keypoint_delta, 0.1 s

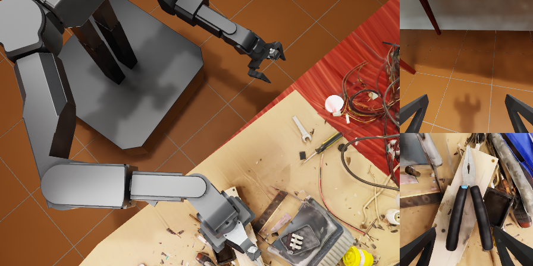R 81 813 -77, 29 91 -31, -74 0 -67, 74. L 280 1109 467, 74 53 -40, -55 13 -83, 99. Base. Camera 886, 0 98 20, 100 0 0

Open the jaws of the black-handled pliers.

R500500500497500497503500503 L500500500502499504498500496 B500500500
